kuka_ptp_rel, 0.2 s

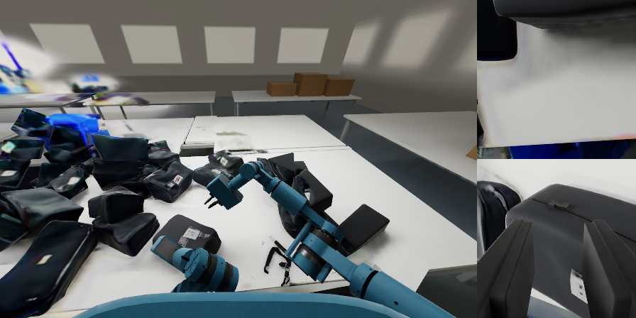R joints 155 -116 48 45 57 -72 -111, 533 138 171, 2 70 -72, -32 -67 -67, 19. L joints -89 -115 166 -114 77 142 6, 318 243 166, 40 53 -75, -23 -73 -64, 68. Torso joints 269. Base. Camera 56 2 744, 83 0 -56, 0 -100 0

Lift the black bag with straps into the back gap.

R: PTP_REL {A1 -0.09, A2 0.00, A3 -0.34, A4 -0.15, A5 0.11, A6 0.40, A7 -0.22}
R: GRIP(17.7)
L: PTP_REL {A1 0.43, A2 0.00, A3 -0.03, A4 -0.36, A5 -0.30, A6 -0.47, A7 -0.41}
L: GRIP(68.2)
